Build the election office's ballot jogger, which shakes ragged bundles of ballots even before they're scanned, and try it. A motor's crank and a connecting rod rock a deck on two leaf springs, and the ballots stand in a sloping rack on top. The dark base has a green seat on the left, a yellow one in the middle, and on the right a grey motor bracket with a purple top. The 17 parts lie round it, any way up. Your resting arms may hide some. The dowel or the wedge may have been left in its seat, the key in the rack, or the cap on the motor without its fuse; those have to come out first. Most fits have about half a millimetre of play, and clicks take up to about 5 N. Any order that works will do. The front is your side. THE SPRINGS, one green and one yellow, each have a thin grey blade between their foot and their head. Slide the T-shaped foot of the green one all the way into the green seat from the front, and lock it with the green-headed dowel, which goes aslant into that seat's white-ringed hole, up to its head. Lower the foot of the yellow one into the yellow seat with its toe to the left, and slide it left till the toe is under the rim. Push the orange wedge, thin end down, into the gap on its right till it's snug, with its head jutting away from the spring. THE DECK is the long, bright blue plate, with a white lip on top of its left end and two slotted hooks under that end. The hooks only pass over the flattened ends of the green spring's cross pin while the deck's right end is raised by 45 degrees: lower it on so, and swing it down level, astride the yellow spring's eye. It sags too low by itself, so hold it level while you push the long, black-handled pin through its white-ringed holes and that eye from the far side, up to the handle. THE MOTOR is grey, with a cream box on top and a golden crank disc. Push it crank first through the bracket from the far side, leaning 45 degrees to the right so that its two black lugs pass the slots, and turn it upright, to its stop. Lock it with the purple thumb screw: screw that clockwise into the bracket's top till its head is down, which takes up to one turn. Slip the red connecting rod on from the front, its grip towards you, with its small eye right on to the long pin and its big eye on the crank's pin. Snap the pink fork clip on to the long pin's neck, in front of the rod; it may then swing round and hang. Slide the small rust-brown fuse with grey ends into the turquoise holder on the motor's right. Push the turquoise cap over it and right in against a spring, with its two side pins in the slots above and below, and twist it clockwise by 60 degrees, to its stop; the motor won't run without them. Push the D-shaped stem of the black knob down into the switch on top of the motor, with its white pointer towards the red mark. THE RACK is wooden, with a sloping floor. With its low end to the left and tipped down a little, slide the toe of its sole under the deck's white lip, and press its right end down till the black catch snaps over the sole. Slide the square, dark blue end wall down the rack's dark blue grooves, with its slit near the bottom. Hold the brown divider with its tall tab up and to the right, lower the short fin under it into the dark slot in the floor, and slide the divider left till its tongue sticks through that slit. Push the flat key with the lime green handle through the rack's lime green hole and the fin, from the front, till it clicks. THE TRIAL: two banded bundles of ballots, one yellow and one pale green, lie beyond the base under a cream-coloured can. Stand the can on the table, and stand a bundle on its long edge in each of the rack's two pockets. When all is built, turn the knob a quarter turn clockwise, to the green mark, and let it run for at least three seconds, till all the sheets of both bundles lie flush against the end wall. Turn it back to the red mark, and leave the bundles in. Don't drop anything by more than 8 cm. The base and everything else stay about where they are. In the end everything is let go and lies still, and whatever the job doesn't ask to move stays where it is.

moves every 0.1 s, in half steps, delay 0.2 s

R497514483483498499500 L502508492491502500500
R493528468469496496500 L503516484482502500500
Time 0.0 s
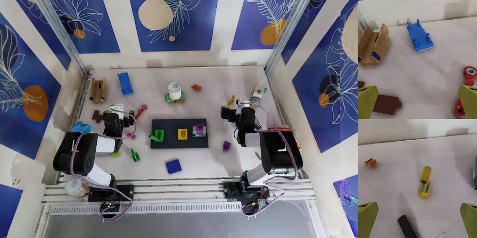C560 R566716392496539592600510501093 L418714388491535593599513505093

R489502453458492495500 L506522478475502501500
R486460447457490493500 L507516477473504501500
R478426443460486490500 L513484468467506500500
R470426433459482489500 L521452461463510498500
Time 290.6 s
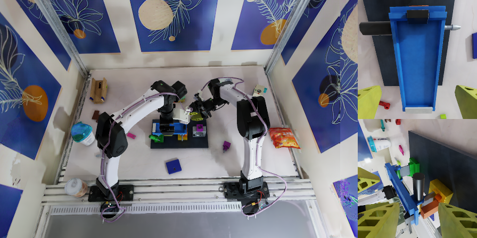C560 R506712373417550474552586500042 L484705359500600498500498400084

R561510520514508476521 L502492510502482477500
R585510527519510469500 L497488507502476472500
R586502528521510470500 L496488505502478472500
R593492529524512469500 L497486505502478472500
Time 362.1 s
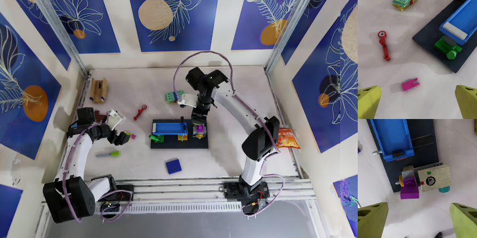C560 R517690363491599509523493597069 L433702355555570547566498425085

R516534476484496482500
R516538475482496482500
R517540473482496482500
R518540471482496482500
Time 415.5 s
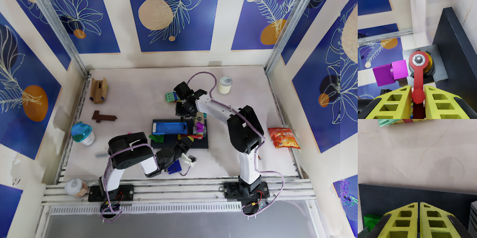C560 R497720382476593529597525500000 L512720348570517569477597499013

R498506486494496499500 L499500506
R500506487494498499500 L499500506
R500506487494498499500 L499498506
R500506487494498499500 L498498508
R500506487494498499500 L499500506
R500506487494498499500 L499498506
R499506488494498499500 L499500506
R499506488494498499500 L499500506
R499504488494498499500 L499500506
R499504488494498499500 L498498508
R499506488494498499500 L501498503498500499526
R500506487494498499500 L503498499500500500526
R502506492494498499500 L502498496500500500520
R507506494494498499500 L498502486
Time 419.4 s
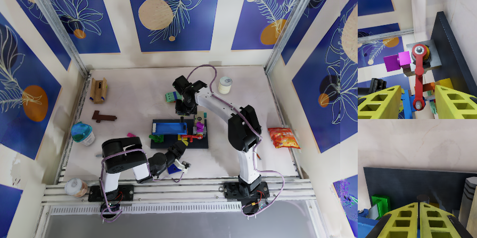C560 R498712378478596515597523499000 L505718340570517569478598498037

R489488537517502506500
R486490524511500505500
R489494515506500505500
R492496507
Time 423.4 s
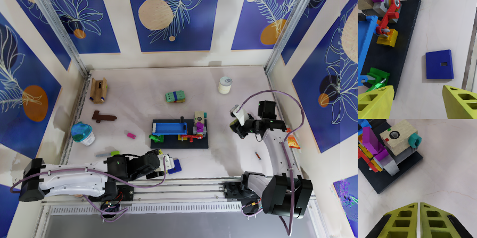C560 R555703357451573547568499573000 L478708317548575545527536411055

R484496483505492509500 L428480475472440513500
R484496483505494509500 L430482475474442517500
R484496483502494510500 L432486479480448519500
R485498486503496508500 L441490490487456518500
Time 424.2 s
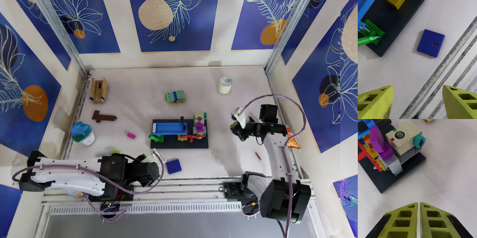C560 R554703354447570548567499575000 L468702308530587539562513423055

L459504516487478518500
L464504514486484520500
L469502514487486518500
L473500509490490517500
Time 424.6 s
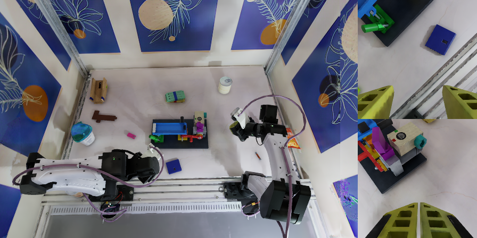C560 R554702354447570548566499575000 L465702311523590538572510432055

L477500502492496516500
L479500499495500515500
L480498499497500516500
L479498501497500516500
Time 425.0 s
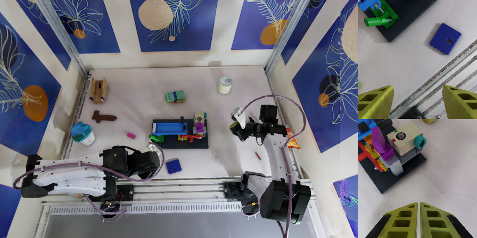C560 R554702354447570548566499575000 L463702312520591536576508435055

L479498501497500516500
L480500499498500514500
L483500499499502511500
L486502498498502508500
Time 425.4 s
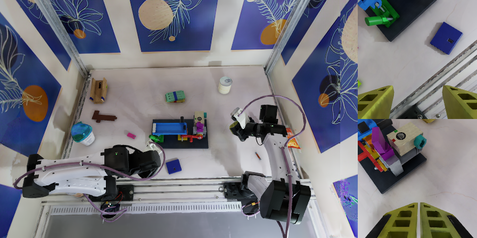C560 R554702354447570548566499575000 L463702312518592535576510436055

L494502499
L497500501
hold
hold
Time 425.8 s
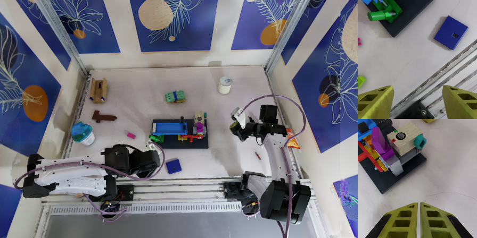C560 R554702354447570548567499575000 L461702312514593534575512435055

hold
hold
L490504515493486501500
L480506533485472504500
L470510544480462506500
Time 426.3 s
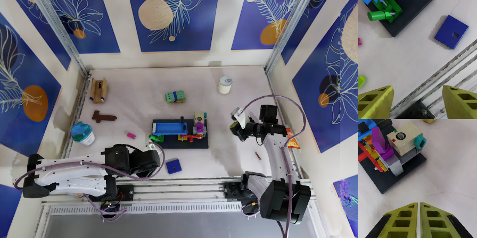C560 R554702354447570548567499575000 L461702312514593534576512436055

L468512540475460506500
L466514535474462503500
L467514533472462502500
L467516533473462501500
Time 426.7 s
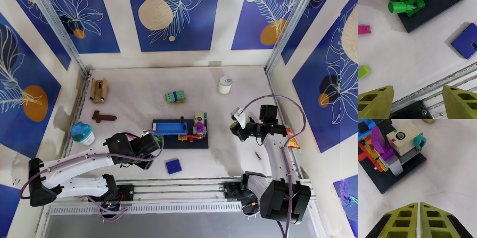C560 R554703354447570548567499574000 L456703321504596527588509454055

L468516531471462500500
L468516529470460497500
L468514529470460497500
L471512528471460495500
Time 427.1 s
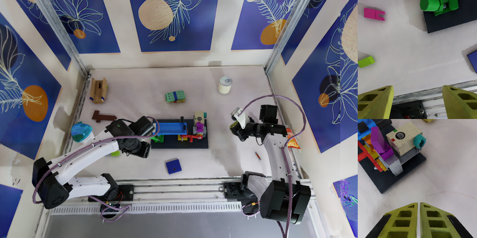C560 R554703354447570548567499574000 L449705329498599515597505477055

L472512526471460495500
L471512524470458493500
L471514524470456493500
L472514522469454490500
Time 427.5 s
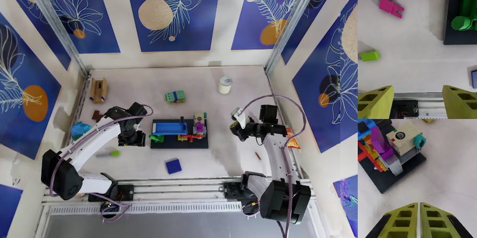C560 R554703354447570548567499574000 L444707337498600502600502501055

L474514521469454490500
L477512520470452488500
L478510518468450487500
L478510518469448485500
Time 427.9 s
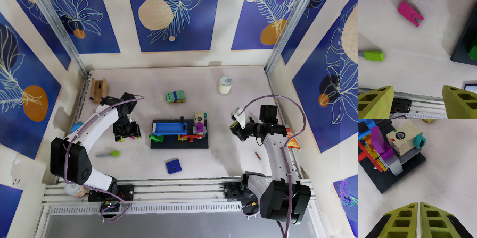C560 R554703354447570548567499574000 L437709344503600491597499524055

L478510518469448485500
L481510517470448484500
L483510516468448483500
L485510517469446481500
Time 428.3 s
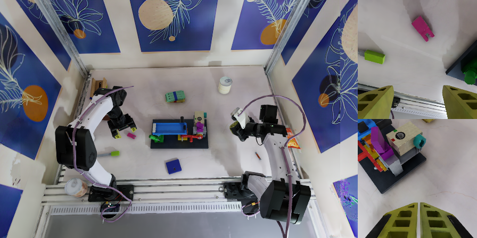C560 R554703354447570548567499574000 L432711351513598483588497548055

L485510517470446479500
L487508518470446479500
L487508518471446477500
L487512523474448476500
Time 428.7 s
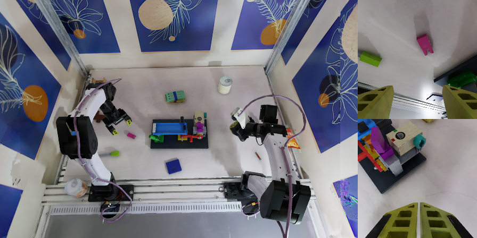C560 R554703354447570548567499574000 L426712358526595480572495569055

L485516526475448477500
L492530521481458480500
L499540515484468483500
L507540508488478488500
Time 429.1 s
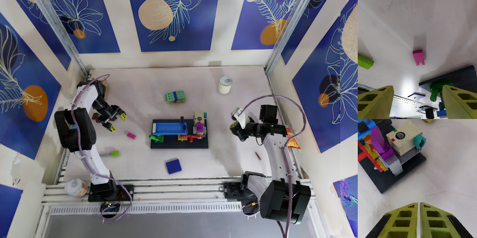C560 R554703354447570548567499574000 L421715365538591482553494585055

L515542501489484490500
L520542490490490493500
L524544483487492494500
L524542478486494493500
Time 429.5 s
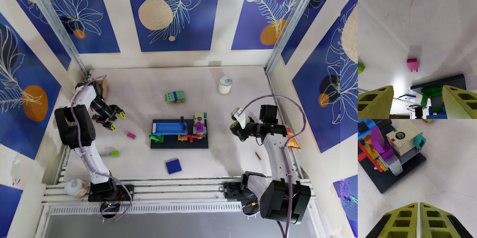C560 R554703354447570548567499574000 L420719368543589485545493589055

L523538480487494494500
L525534474486496493500
L526532468483496494500
L528528465483498494500
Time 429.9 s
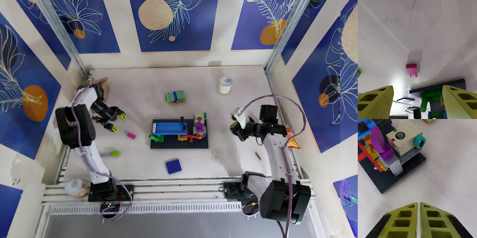C560 R554703354447570548567499574000 L420722368543589485544494590055

L527526466483498494500
L525522470483498494500
L521518475486496493500
L520518476486496493500
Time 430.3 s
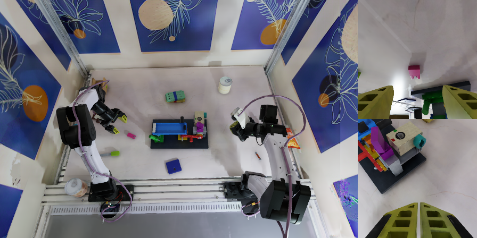C560 R554703354447570548567499574000 L421724366543589483544495590055

L520518476486496493500
L520518476485496495500
L517514479486498496500
L513508486493498497500
L506502492
